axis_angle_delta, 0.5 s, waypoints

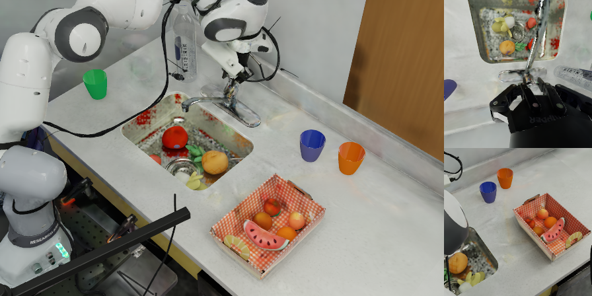R 691 -46 157, -1 24 -97, 5 97 24, 35. Camera -265 -872 1288, 49 44 -75, 67 -74 0

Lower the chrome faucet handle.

position: -2.2 1.3 -1.0; rotation: -0.50 -0.87 0.00 16.1; gripper: 0.0
